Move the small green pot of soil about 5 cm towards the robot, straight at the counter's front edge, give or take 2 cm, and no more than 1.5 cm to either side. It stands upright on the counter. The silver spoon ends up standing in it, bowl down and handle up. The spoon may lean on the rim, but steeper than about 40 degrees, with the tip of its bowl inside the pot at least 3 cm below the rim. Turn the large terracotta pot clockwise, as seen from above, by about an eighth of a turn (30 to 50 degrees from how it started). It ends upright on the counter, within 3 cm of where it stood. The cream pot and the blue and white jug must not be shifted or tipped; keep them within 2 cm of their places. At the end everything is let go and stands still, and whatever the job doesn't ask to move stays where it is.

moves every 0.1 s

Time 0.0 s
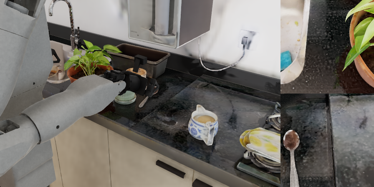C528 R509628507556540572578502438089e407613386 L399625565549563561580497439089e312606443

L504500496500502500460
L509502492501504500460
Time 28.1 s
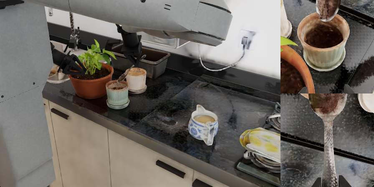C528 R497613521519595523514474596016e535548413 L442626531586550495494500400033e296609491

R502495502
R501497500
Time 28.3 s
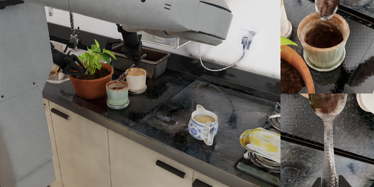C528 R497612521519595524513474596016e535548412 L442626531586550495494500400033e296609491

R500497501
R499497501
R500498501
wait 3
R496505502500500498490
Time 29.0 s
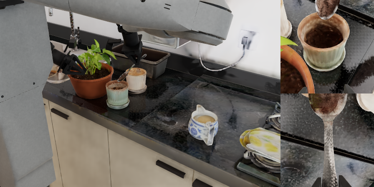C528 R497612521519595524513473595016e535548412 L442626531586550495494500400033e296609491

R493511504499500497490
R486522507497500495490
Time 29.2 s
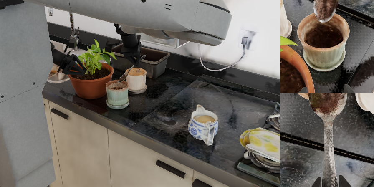C528 R496615522522595524512473596016e535549415 L442626531586550495494500400033e296609491

R482528508496500494490
R487519507498499496490e493521519
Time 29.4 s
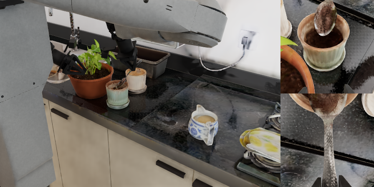C528 R493620523526594521511475596016e534552420 L442626531586550495494500400033e296609491

R490516506499499498490e492523509
R494520503
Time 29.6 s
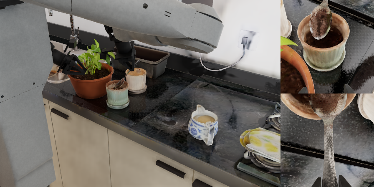C528 R492622525527594522510474596016e533556421 L442626531586550495494500400033e296609491

R492523499497501500490
R494517500
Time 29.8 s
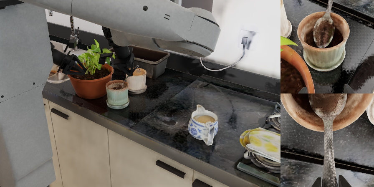C528 R490627524527594520511477597016e532558423 L442626531586550495494500400033e296609491

R498513502e493516499
R500512501e492517496
